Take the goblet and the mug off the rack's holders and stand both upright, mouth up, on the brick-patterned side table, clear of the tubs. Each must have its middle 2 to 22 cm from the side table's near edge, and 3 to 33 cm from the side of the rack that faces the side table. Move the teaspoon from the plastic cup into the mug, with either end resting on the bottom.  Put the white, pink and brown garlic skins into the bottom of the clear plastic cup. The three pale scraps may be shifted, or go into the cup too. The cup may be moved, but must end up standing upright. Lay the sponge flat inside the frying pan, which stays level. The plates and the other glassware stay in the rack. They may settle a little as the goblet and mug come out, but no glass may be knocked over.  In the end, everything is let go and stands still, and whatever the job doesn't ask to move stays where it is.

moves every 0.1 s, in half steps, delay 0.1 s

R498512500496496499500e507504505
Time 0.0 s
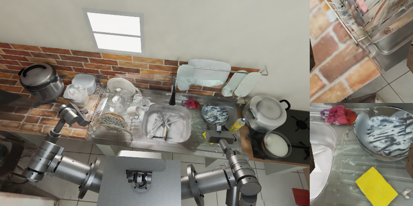C559 R608774369504561579600502494078e600752223 L392772382504594533569521430078e347758302

R490540502487488499500e527514521 L495504497
R482576504476476495500e552526542 L495504497
R485602505467466491500e571534564 L498504498
R493608506463460490500e584534586
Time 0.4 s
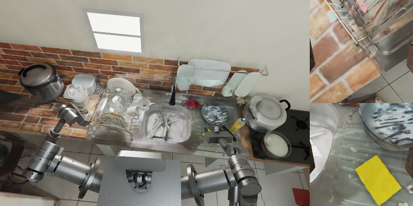C559 R607790369495574567599498510078e609755232 L392772382504594533569521430078e347758302

R507602505458456487500e592530603
R524584505458456485500e593522615
R537560508462458488500e585512616
R545536511465462489500e574502611
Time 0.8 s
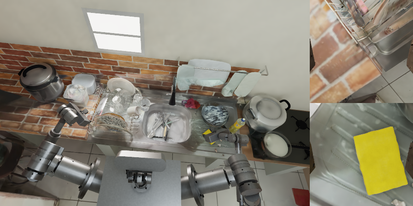C559 R612810369487592536591496542078e627760253 L392772382504594533569521430078e347758302

R545512511469470490500e561494601
R537498510478478495500e543492576
R520494508489486498500e524494544
R505494505e507498515
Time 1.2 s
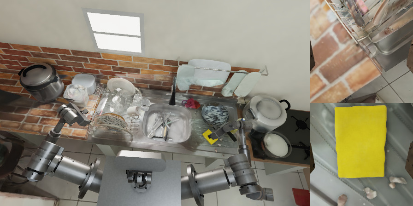C559 R620812371487598518583500557078e637759269 L392772382504594533569521430078e347758302

hold
R494498499
R494498499
R496498499
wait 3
R495536505e489506498
R490604510e472516492
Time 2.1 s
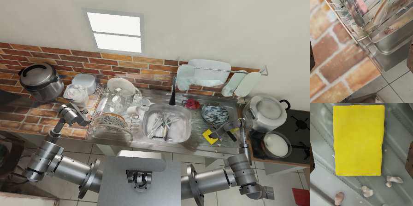C559 R620813371487598517581501558078e638759270 L392772382504594533569521430078e347758302

R487616505e469516490
R489556498e485508495
R498510498
hold
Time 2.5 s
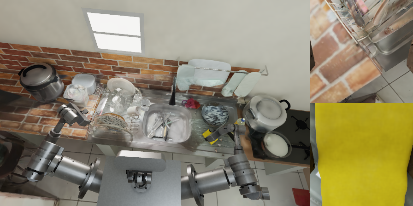C559 R618829371487598516581501558078e633761268 L392772382504594533569521430078e347758302

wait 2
R500502500
R500506500
R500508500
R500508500
R500506500
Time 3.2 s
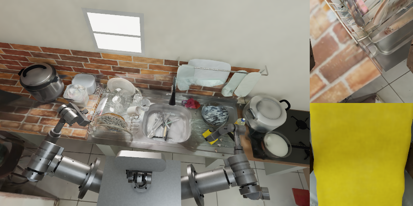C559 R618830372487598517581501558078e633761268 L392772382504594533569521430078e347758302

R500506500
R500508500
R500508500
R500508500
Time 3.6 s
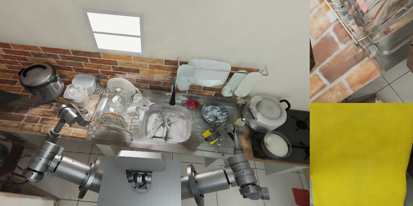C559 R618831372487598517581501558078e633762268 L392772382504594533569521430078e347758302

R500500500
R500500500
R500502500
R500498498
R502496498
hold
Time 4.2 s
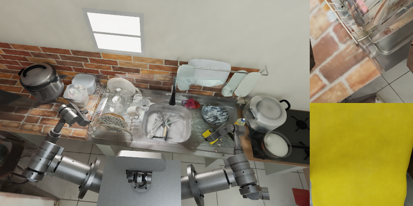C559 R618831372487598517581501558078e633762268 L392772382504594533569521430078e347758302

hold
R500502500500500500477
R500502500500500500477
R500500500500500500492
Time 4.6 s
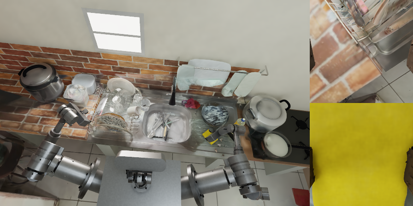C559 R618831372487598517581501558061e633762268 L392772382504594533569521430078e347758302

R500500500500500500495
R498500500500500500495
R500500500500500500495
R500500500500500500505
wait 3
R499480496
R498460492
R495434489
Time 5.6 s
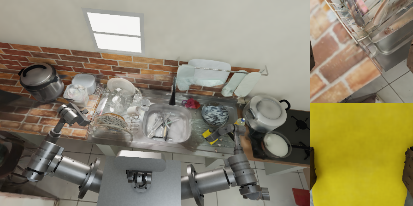C559 R618827371487598517581501558061e634761268 L392772382504594533569521430078e347758302

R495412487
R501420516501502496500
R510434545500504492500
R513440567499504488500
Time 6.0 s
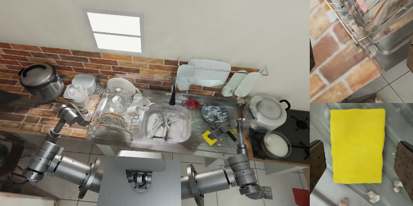C559 R618811373490598517582499557057e637760273 L392772382504594533569521430078e347758302

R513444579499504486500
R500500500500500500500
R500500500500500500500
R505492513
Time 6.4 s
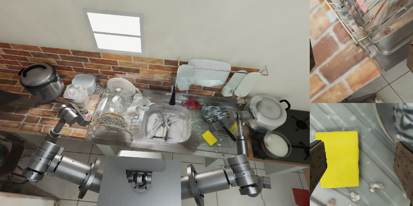C559 R619806380494599516583496555056e639759283 L392772382504594533569521430078e347758302

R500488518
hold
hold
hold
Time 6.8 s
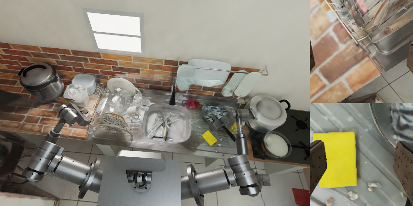C559 R620804382495599517583495555056e639759285 L392772382504594533569521430078e347758302

R500500500500500500522
R500500500500500500522
R500500500500500500506
hold
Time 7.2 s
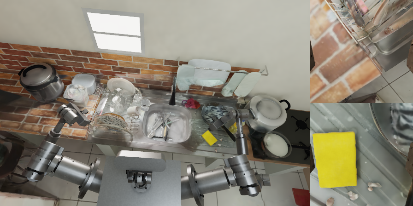C559 R620804382495599516583495555078e638759283 L392772382504594533569521430078e347758302

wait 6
R494526475501496504500e496504464
R484570426501492514500e488508398
R481576414500494516500e485504387
R492538455500500508500e491500442
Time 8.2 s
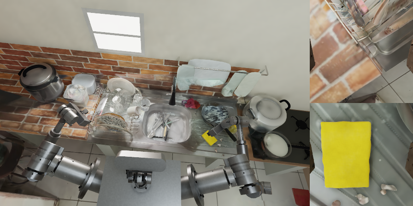C559 R618813373489598517581499558078e637760275 L392772382504594533569521430078e347758302

R499508488
hold
hold
hold
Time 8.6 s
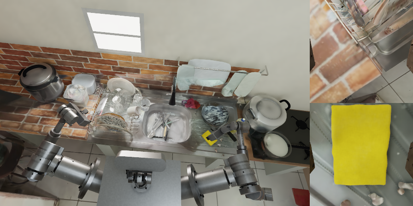C559 R617816369487598516581501558078e636760268 L392772382504594533569521430078e347758302

R499530504e493504497
R497586505e478510493
R496596501e475512489
R495548497e487506495
R498508498
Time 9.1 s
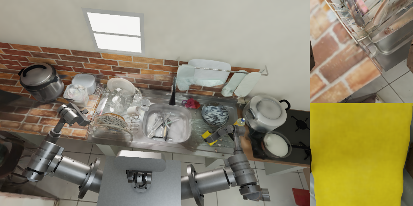C559 R617831369487598516581501558078e633761266 L392772382504594533569521430078e347758302

hold
hold
hold
R500500500500500500477
R500500500500500500477
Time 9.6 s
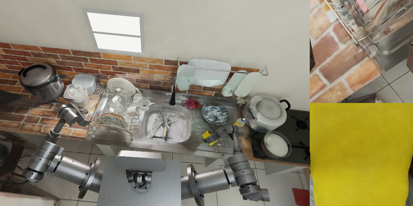C559 R617831369487598516581501558063e633762266 L392772382504594533569521430078e347758302

R500500500500500500492
R500500500500500500495
R500500500500500500495
R500500500500500500495
R500500500500500500505
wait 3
R497480497
R496460493
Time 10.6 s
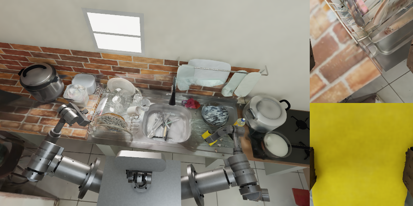C559 R616829369487598517581501558061e633761266 L392772382504594533569521430078e347758302

R497432488
R497412486
R498420517497492495500
R502434545494484489500
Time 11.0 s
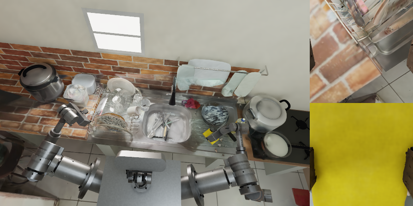C559 R615814368487598514580501560061e636759272 L392772382504594533569521430078e347758302

R503438571493478485500
R505442581491476486500
R504442585491476486500
R504442585490476484500
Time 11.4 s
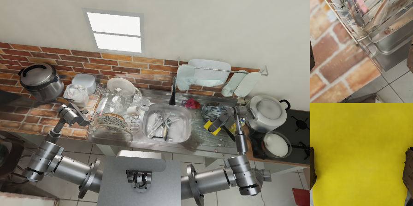C559 R616801384496600506569498573061e641756294 L392772382504594533569521430078e347758302

R502464549496486491500
R501488514
hold
hold
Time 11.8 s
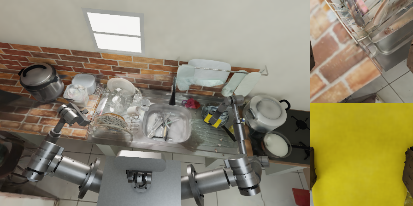C559 R617797391500600504564497577061e640753307 L392772382504594533569521430078e347758302

hold
R505504511500500502500e495502503
R520516543504502507500e484506510
R539534573509504512500e471510519
R549554585511504514500e460514523
R552574579509504514500e453514527
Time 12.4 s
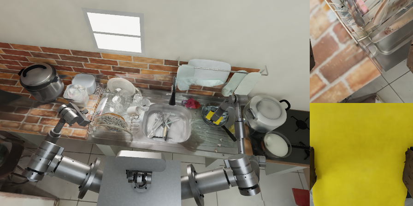C559 R623802401494599508565497576061e637754309 L392772382504594533569521430078e347758302

R544588562505500515500e451512527
R529594541503498512500e454508524
R513582524502498510500e463506518
R502552510501498506500e477504509
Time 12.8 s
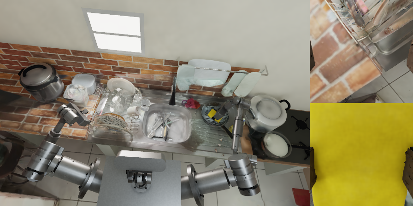C559 R632823413484598512564501577061e627756314 L392772382504594533569521430078e347758302

R500520502e493502504
hold
hold
hold
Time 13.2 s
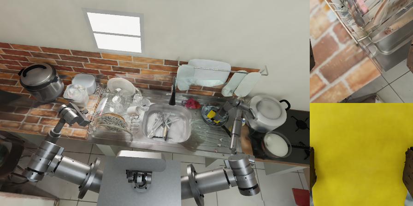C559 R632826414483598512563501577061e625757315 L392772382504594533569521430078e347758302

hold
R500504500
R500506500
R500506500
R498508500
R500508498
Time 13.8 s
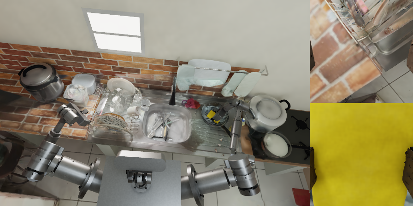C559 R632827414483598513564501577061e625757315 L392772382504594533569521430078e347758302

R500508498
R500508500
R500508500
R500508500
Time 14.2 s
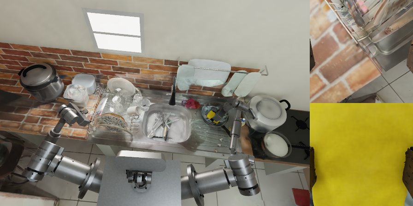C559 R632828414483598513564501577061e625757315 L392772382504594533569521430078e347758302

R500508500
R500508500
R500508500
R500508500
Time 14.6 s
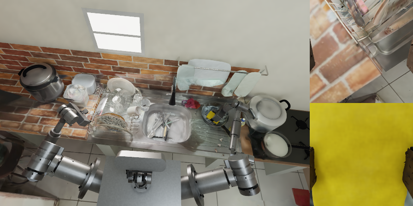C559 R633830414483598513564501577061e625757315 L392772382504594533569521431078e347758302

R500508500
R500500500
R500500500
hold
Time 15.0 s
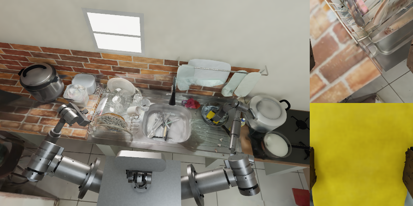C559 R632830414483598513564501577061e624757315 L392772382504594533569521431078e347758302

R500500500
R500498498
R502496498
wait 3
R500500500500500500518
R500500500500500500518
